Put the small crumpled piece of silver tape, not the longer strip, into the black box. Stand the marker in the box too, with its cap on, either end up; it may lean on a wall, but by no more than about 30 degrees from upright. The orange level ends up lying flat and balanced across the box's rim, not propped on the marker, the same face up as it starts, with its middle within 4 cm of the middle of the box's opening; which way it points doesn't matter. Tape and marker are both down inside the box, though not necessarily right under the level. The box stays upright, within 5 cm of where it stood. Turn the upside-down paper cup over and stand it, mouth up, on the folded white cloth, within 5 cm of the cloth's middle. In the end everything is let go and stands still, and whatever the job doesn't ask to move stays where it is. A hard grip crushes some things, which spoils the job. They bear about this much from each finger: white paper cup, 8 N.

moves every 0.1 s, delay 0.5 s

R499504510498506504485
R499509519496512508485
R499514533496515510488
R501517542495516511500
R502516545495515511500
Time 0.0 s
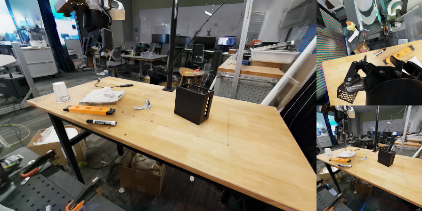C526 R450526367496593465424520562088e410431286

R501516548494515511500
R501515549495514511500
R500515551495514511500
R501509537496511508500
R501509538496511509500
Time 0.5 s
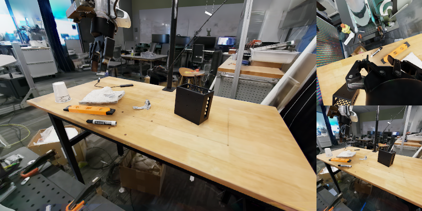C526 R449532376483592464431516571074e416433295

R501509540497512509500
R500511545497513510500
R502507535497510508500
R502510536497510509500
R501510540497512509500
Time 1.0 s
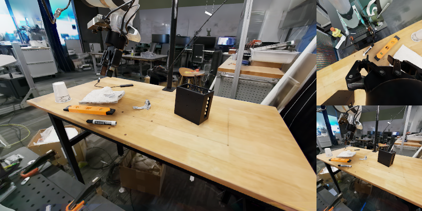C526 R448539391469588463440512579074e426439312

R501512546497513510500
R502508535498510508500
R502510537498510509500
R501510540498511510500
R501511546498512511500
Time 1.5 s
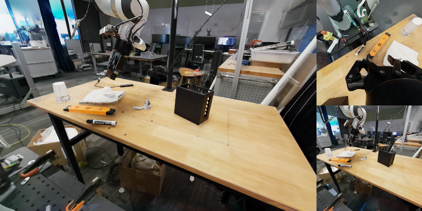C526 R448544402459584466448508585074e433445322

R502508535498509508500
R501512533498509508500
R498512530498509508500
R497511529499509509500
R497509524499508508500
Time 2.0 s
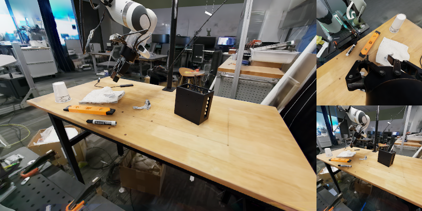C526 R447550417446579472459504591074e439456332

R497508518499507507500
R496507513499506506500
R496506510499506505500
R496505509500505504500
R497503509500505504500
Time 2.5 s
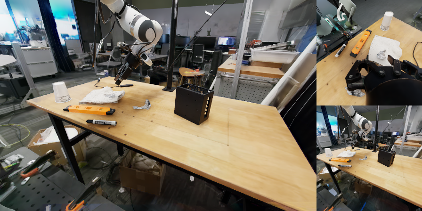C526 R446556426438575476466502594074e444465339

R497503509501505503500
R497504509501505503500
R497505508501505503500
R497504506500505503500
R498502505500504502500
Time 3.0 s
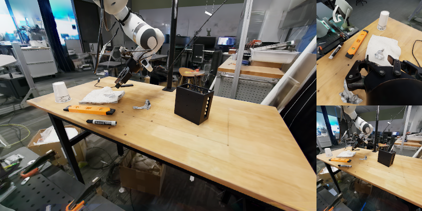C526 R445561428433571478470502595074e446469341

R498500505500504502500
R498498505501504501500
R498498505501504501500
R498498504500503501500
R499498502
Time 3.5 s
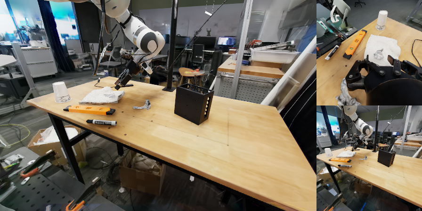C526 R444563429432570480472501596074e446471342

R499498501
hold
hold
hold
hold
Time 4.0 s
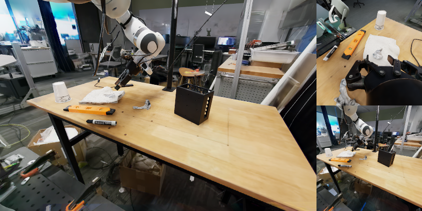C526 R444563430431570481474500597074e447471342

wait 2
R495509501
R489518501
R485524501
R485526501
R487524501
R492516501
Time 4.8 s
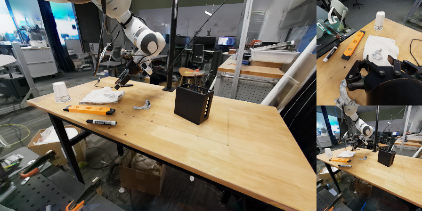C526 R444562430430569482475500597074e447471342

R494513500
R496511500
R496510500
R496510500
R496511501
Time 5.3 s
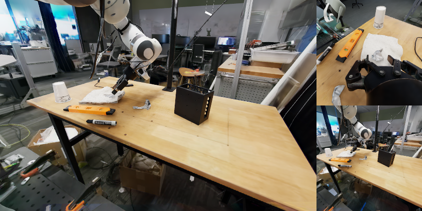C526 R439571430430569482476501597074e446472343

R496511501
R496511501
R497508501
R498506501
R499504501502498500500
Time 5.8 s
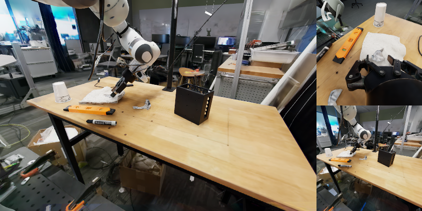C526 R437574430430569482477502597073e446472343

R500503501502498500500
R500502500502498500465
R501502500502499500465
R501501500501499500467
R502501499500500500476
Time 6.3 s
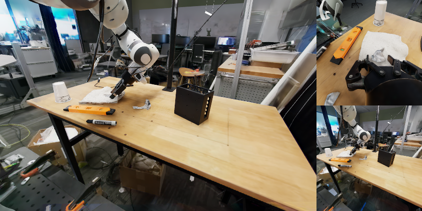C526 R436576430430569482477502597073e446473344

R502502498499500500485
R502502497499499499489
R502502497499499500489
R502502497499499500489
R502501497
